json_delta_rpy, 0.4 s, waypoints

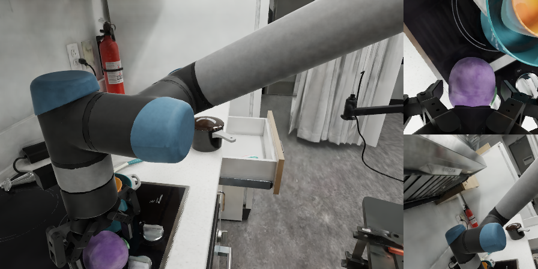R 658 242 236, 0 0 -100, -24 -97 0, 85. Camera 375 444 614, 39 -81 -45, -90 -43 0

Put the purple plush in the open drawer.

{"arm": {"position": {"x": 0.8, "y": -1.1, "z": -1.3}, "rotation": {"roll": 0.0, "pitch": 0.1, "yaw": -0.1}}}
